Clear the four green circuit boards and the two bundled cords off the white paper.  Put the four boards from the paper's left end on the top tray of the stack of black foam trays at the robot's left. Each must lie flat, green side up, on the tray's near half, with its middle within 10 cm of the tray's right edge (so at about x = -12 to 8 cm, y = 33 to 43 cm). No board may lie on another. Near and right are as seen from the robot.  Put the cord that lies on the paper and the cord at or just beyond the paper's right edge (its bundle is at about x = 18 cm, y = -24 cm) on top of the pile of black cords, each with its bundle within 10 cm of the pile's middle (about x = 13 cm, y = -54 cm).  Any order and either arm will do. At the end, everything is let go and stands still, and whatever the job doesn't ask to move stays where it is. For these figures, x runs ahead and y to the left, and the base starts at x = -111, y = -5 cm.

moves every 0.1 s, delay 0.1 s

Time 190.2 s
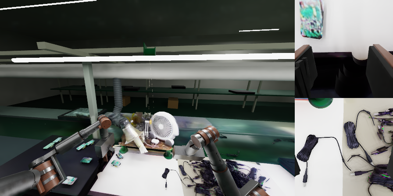C514 R556629376507584553599500488072e593628315 L433646396507600498474499403049e385598339 E500515

L510523528498510491500
L507523520497507494500
L504517510498503497500
L502509502
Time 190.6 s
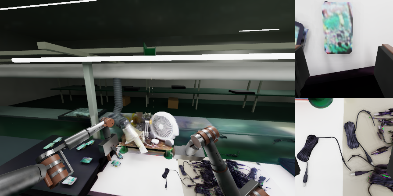C514 R556629376507584553599500488072e593628315 L437656405516599493463499407052e391594341 E500515

L501505500
L501501500
L500500500
hold
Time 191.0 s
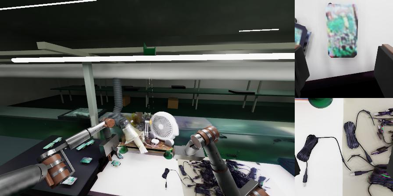C514 R556629376507584553599500488072e593628315 L437656406516598493463500407052e392594341 E500515

hold
L502502499
L503505499
L505514498
L507521497501500500500
L506524497
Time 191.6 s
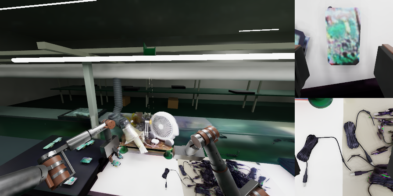C514 R556629376507584553599500488072e593628315 L440662405517598494464501407052e393597340 E500515

L505525497
L503518498
L502511499
L501505500500500500460
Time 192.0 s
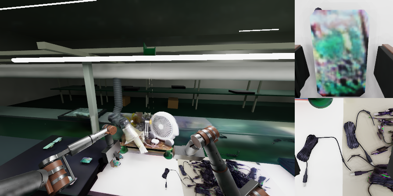C514 R556629376507584553599500488072e593628315 L441669404517598494464501407052e394600339 E500515

L500501500500500500460
L500500500500500500462
L500500500500500500462
L500500500500500500462
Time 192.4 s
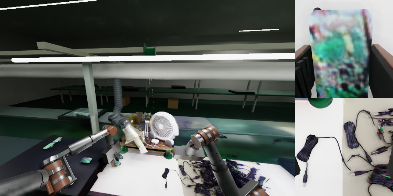C514 R556629376507584553599500488072e593628315 L441669404517598494464501407038e394600339 E500515

hold
L498493496
L497486492
L493469483
L489454475
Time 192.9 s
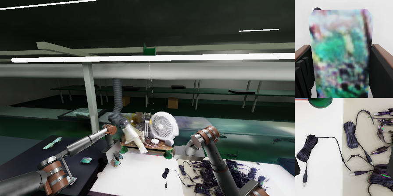C514 R556629376507584553599500488072e593628315 L441663399516598494463500407038e389601338 E500515

L486449472500495500490
L484448471500490500490
L481458474501477500490
L479469477501465500490
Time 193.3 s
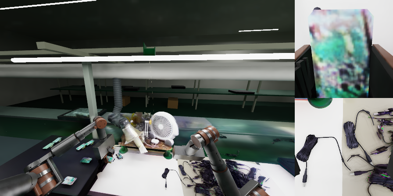C514 R556629376507584553599500488072e593628315 L434641388517598497482500402038e379604336 E500515

L479486482500458500490
L481496487501454500490e497528483
L482500487500454500490e502529483
L483499487500454499490
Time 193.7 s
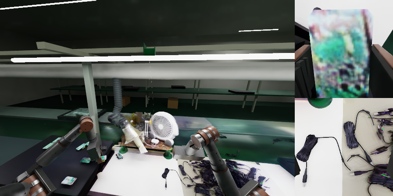C514 R556629376507584553599500488072e593628315 L423637381514599509549501413038e374613330 E500515

L483499487501454500490
L482499488501453500490
L485501489500459499490e503512492
L487502490500463499490e500507494
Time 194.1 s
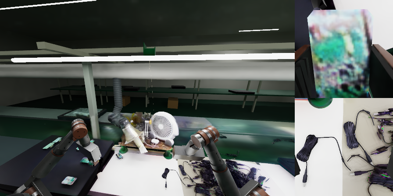C514 R556629376507584553599500488072e593628315 L417637377507598517593500464038e377621325 E500515

L491510495500476500490
L495517499500487500490
L498517500500494500490
L500514501e487500496
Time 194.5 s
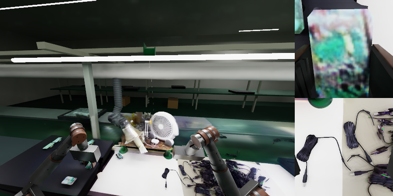C514 R556629376507584553599500488072e593628315 L413642376502598518599500489038e376624322 E500515

L500507501e488496500
L497502500
hold
hold
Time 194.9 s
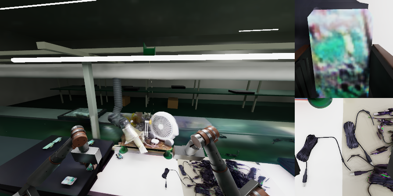C514 R556629376507584553599500488072e593628315 L414644376502598518599500488038e374625322 E500515

L500499500500500500514
L500499500500500500511
L500500500500500500507
hold
hold
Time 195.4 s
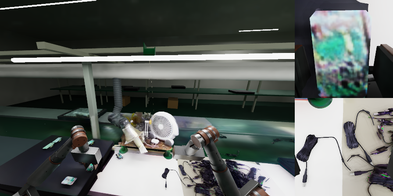C514 R556629376507584553599500488072e593628315 L414644376502598518599500488050e374625322 E500515

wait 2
L504494495
L507488490
L512480483
L516473477e506487512
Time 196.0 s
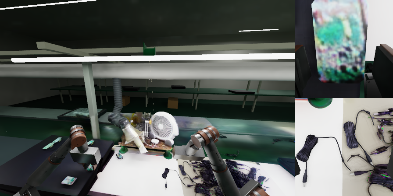C514 R556629376507584553599500488072e593628315 L415640371501599517599501490049e375624323 E500515

L516478484500500499460e498485512
L510486492501499499460
L515500510507493494470
L523510526513489490486e491509491
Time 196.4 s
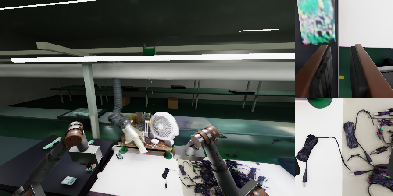C514 R556629376507584553599500488072e593628315 L422633369505597523600496494000e377623324 E500515

L529519538519484488500e495519483
L533522547524480487500
L537525547527479490500
L538526547529479493500
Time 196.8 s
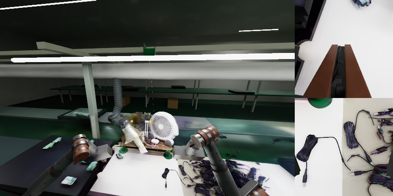C514 R556629376507584553599500488072e593628315 L438642392509577563594472520000e382633315 E500515

L537525544527481497500
L533524540525483501500
L522523534517489502500
L512525529508495502500
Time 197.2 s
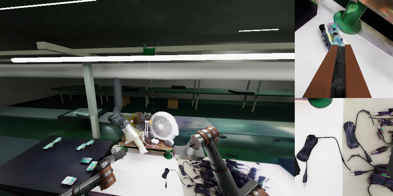C514 R556629376507584553599500488072e593628315 L451651406496556583588463529000e391640309 E500515

L504524528503498501500
L501524526e508497503
L499517518e506498502
L499511511
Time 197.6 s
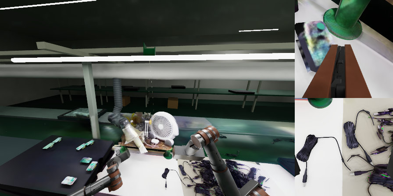C514 R556629376507584553599500488072e593628315 L450662417493553584588464530000e395640310 E500515

L500505506
L500501502
hold
hold
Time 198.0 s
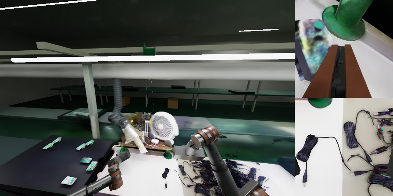C514 R556629376507584553599500488072e593628315 L450663418493553584588464530000e396639310 E500515

hold
L499500501
L498500503500499500500
L497501509
L496503514501499499500
L495506518
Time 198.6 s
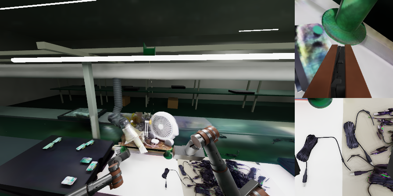C514 R556629376507584553599500488072e593628315 L449663423492552585588463531000e397638312 E500515

L495508520500498500500
L496509518
L498509516
L498507510
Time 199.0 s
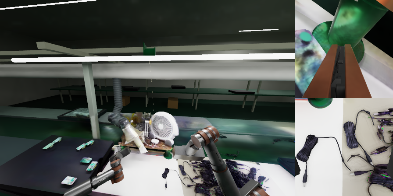C514 R556629376507584553599500488072e593628315 L449663431492550586587461531000e398635315 E500515

L497507505
L494505497
L490504490
L488503487
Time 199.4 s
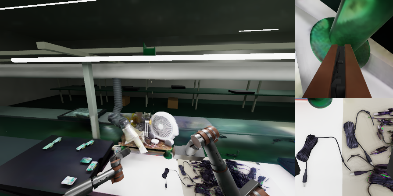C514 R556629376507584553599500488072e593628315 L447667429491552585587462532000e397636314 E500515

L487501486
L490501489
L493501492
L496500496
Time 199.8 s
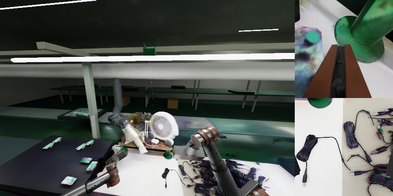C514 R556629376507584553599500488072e593628315 L443667425491552585587462532000e393639311 E500515

hold
hold
hold
L500498497
L501496494
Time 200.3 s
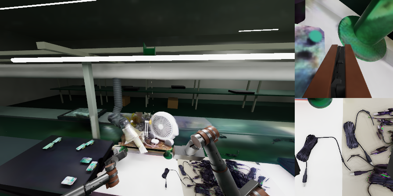C514 R556629376507584553599500488072e593628315 L442666424491552585587462532000e392640310 E500515

L503487479
L504478465
L507472452500501500540
L508467444500501500540
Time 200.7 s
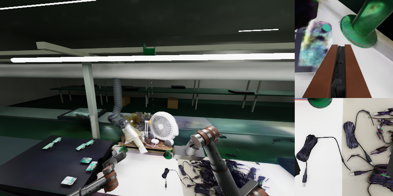C514 R556629376507584553599500488072e593628315 L444658410491552585587462532016e391643306 E500515

L509465441500501500540
L509464441500500499518
L509465442500500499505
L509465443
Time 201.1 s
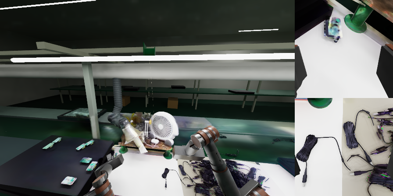C514 R556629376507584553599500488072e593628315 L445643385490552585587463533057e394647298 E500515

L509477461499498501500e532507484
L509488478498496503500e537504488
L508510510497490508500
L506525538497485512500
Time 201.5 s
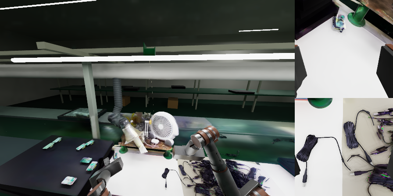C514 R556629376507584553599500488072e593628316 L448641379475554581586473544057e409646298 E500515

L504531549496483513500
L505533552495483513500
L503531550496485512500e534461538
L501528547497487510500e533454539
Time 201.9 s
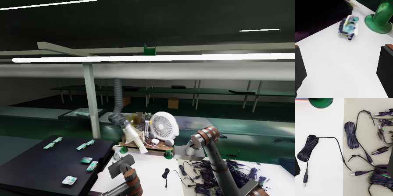C514 R556629376507584553599500488072e593628315 L450655397451552570578489562057e421637306 E500515

L494519536498492507500
L489512523499497503500
L490509514
L492507509e492493510
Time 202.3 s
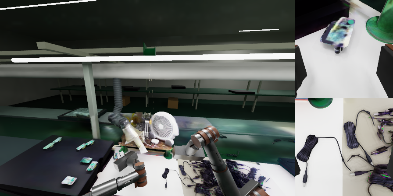C514 R556629376507584553599500488072e593628315 L448661409443550566574495567057e427627315 E500515

L496503505e493494509
L498498502
hold
hold
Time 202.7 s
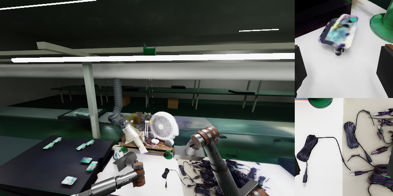C514 R556629376507584553599500488072e593628315 L447662410443550565573495568057e425626317 E500515

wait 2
L495496497500500500493
L490491495500500500493
L485484494495506497500
L482479494490512493500
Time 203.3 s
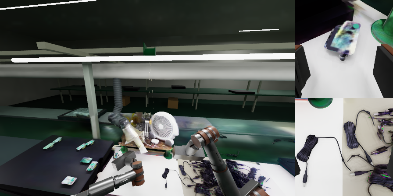C514 R556629376507584553599500488072e593628315 L444657408447553566577496564050e419627318 E500515

L485484500488514493500e457502510
L493490505486515493500e467493514
L498502507490511496500
L501510509495506498500
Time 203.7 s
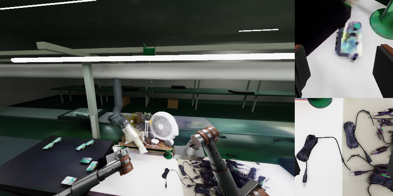C514 R556629376507584553599500488072e593628315 L440653410466568564587498549050e406629320 E500515

L502514505497503499500
L502511503
L502506502
L500502500
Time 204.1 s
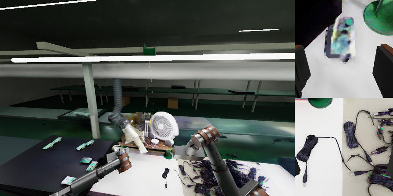C514 R556629376507584553599500488072e593628315 L441658411468570563589499546050e405629321 E500515

hold
hold
L500502501
L499504502499499500500
L496510506
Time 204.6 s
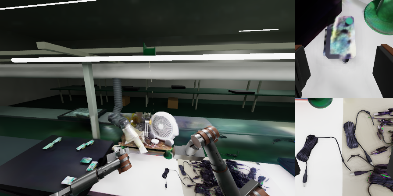C514 R556629376507584553599500488072e593628315 L440659411467571563588500547050e405629321 E500515

L493514510500499501500
L491516512
L492516513
L494511509
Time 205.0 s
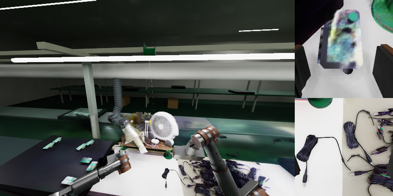C514 R556629376507584553599500488072e593628315 L439666416467571562588500547050e405628321 E500515

L496507506
L498503503500500500460
L499501501500500500460
L500500500500500500462
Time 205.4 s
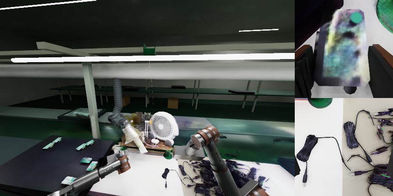C514 R556629376507584553599500488072e593628315 L438668418466571562588501547039e405628321 E500515

L500499500500500500462
L500500500500500500462
hold
L501496496
L502492492
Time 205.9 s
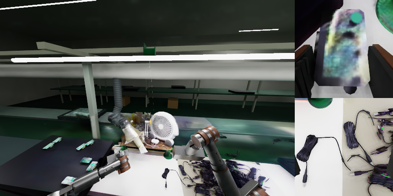C514 R556629376507584553599500488072e593628315 L438667417466571562588500547039e405628321 E500515

L505481480
L507469468499500499490
L504462462496506497490
L500458460493512496490
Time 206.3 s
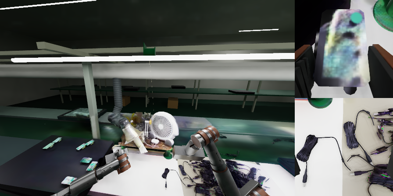C514 R556629376507584553599500488072e593628315 L440654405470573561590500544039e401630320 E500515

L488454460490522496490
L479450461489530496490
L469458472488534497490
L465468483487536499490
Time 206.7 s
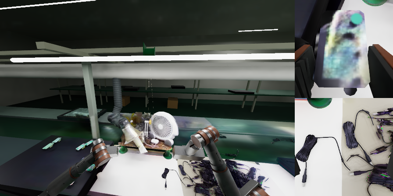C514 R556629376507584553599500488072e593628315 L430636388502586551600501495039e382626321 E500515

L460474492490536501490
L458478497492536501490
L457481498496535501490e452478496
L458480498499535500490e456480492
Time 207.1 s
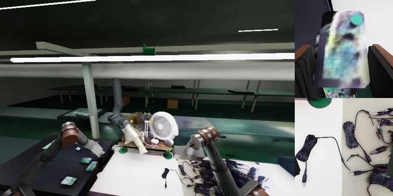C514 R556629376507584553599500488072e593628315 L415627386522590537585500448038e363618322 E500515

L459482497502536497490
L459482498505535495490
L463491494506535491490
L467501489506536488490
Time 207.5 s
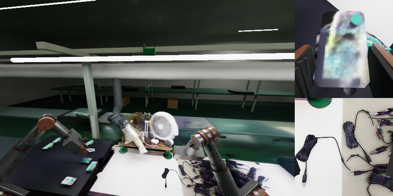C514 R556629376507584553599500488072e593628315 L400621384546586522543500410038e346612317 E500515

L472512484504534487490
L478519482502532486490
L489526481501524488490
L497530482499516490490
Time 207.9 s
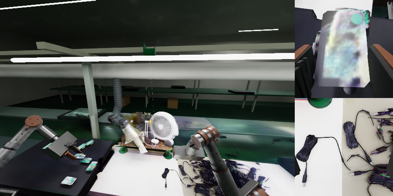C514 R556629376507584553599500488072e593628315 L391629377567574500497502400039e340613311 E500515

L506532483499509494490
L512532486499503497490
L509523490
L504512494e506512494
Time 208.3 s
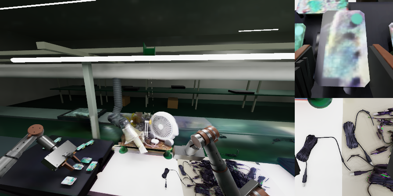C514 R556629376507584553599500488072e593628315 L393641371571570492489500401039e341619307 E500515

L502505497e505507497
L501501500
hold
hold
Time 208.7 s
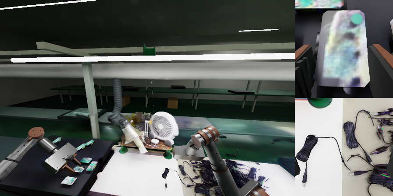C514 R556629376507584553599500488072e591627316 L394642371571570492489501401039e342621306 E500515

R494505504496504500500 L500500500500500500514
R487511507492508501500 L500500500500500500511
R472521514485515504476 L498495500500500500507
R460530520479520506476 L496489500
R455534520477521508491 L491476501
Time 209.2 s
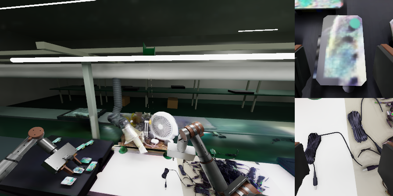C514 R546638382511594532594500466051e580620317 L393641371571570492489500401050e342619306 E500515

R457537520478521509500 L487464502
R472529512486513506500 L486459503
R486519504494505503500 L486459502
R495513502498502501500e506498504 L490470502
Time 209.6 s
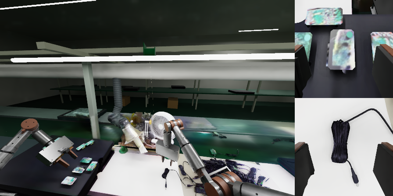C514 R534651388506599510585500448049e567608320 L388625371571570492488500401049e339613310 E500515

R499508500e510501504 L493482502
R502503501 L497492500
L499497500
hold
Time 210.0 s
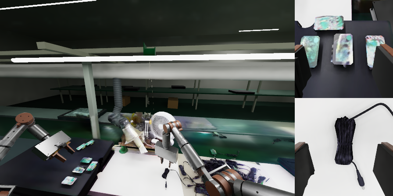C514 R533653388506599509585499447049e568608321 L386620371571570492489500401049e338609311 E500515

hold
R499501499500501501500
R499501498499501502500
R499508497499501503500
R499516496499501504500
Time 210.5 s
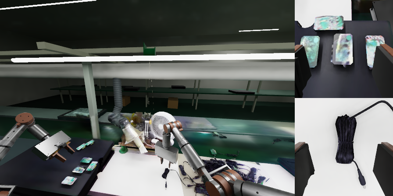C514 R533654388504600508584501446049e569609321 L386620371571570492489500401049e338609311 E500515

R500524496498501503500e510512498
R500527497e511510499
R502527499
R501527499
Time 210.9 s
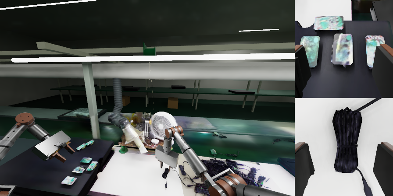C514 R533664387501600507584503446049e572613320 L386620371571570492489500401049e338609311 E500515

R500519499
R500511499
R500504500500501501460
R501501500500501501460
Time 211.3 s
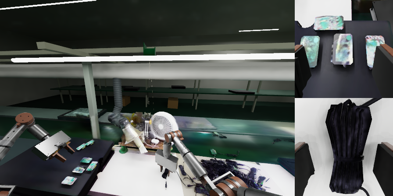C514 R533670387501600507584503445028e573616319 L386620371571570492489500401049e338609311 E500515

R501501500500500500471
R500501500500500500473e504498503
R500500499500500500473e504498503
R501499500500500499473
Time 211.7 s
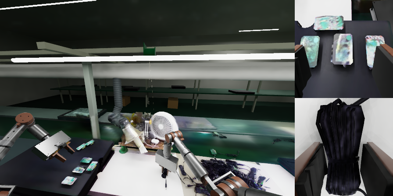C514 R533670387500600507583504445028e573616319 L386620371571570492489500401049e338609311 E500515

hold
hold
hold
hold
